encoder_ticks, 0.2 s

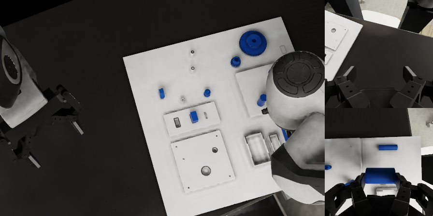R joints -8 -11 -1 -171 -33 156 78, 300 -309 89, -3 -22 -97, -98 18 -1, 55. L joints -8 9 -3 -124 -12 106 115, 421 119 189, -46 -12 -88, -26 97 0, 85. Camera 168 33 1017, 28 -13 -95, -42 -91 0
1958,1919,2036,103,1668,3822,2933,55,1959,2147,2011,639,1911,3258,3354,85

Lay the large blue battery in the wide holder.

2019,1879,2054,89,1743,3794,2924,15,1959,2147,2011,639,1911,3258,3354,85
